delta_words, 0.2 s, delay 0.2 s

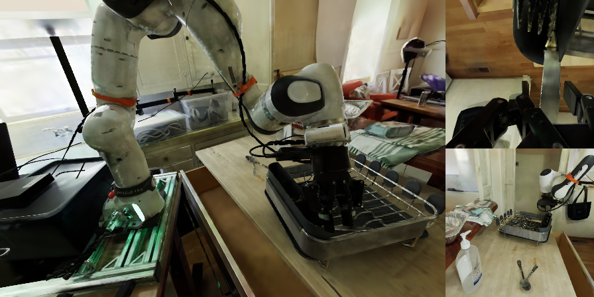R 207 336 277, -3 85 -53, 96 16 21, 43. Camera 514, -5 43 90, 99 11 0

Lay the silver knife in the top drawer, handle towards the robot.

R right 6 down 2 near 1 tipaway 1 ccw 1 tipright 1 open 1
